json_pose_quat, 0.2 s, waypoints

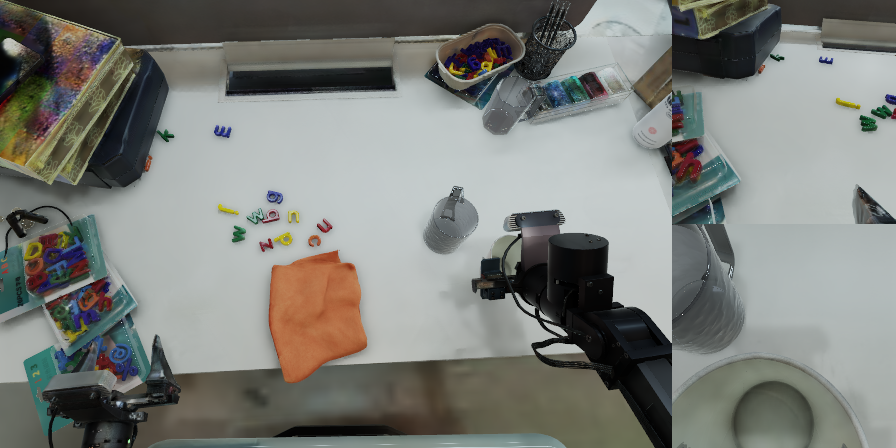R 337 -275 101, 59 2 -80, 3 -100 -1, 64. L 241 306 117, 98 3 -20, 3 -100 3, 88. Camera 158 11 755, 37 -3 -93, -6 -100 0
{"right": {"position": [0.337, -0.275, 0.101], "rotation": [0.008, -0.950, -0.014, -0.313], "gripper": 0.064}, "left": {"position": [0.241, 0.306, 0.117], "rotation": [0.000, 0.775, 0.023, 0.632], "gripper": 0.088}}

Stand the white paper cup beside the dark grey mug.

{"right": {"position": [0.328, -0.248, 0.097], "rotation": [0.014, -0.951, -0.035, -0.306], "gripper": 0.062}}
